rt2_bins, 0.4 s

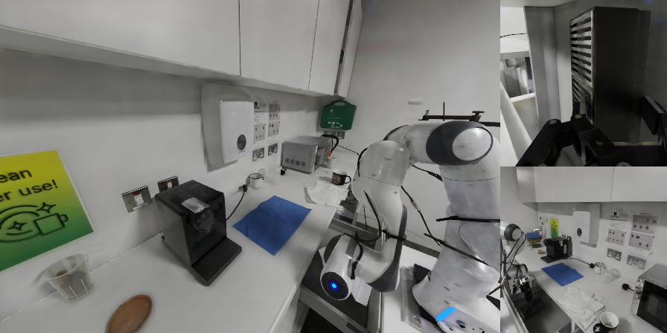R 307 41 -126, 1 -82 -57, -1 57 -82, 59. Camera 292 705 544, 61 -71 -36, -76 -65 0

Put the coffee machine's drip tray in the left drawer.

0 128 128 120 128 128 128 200
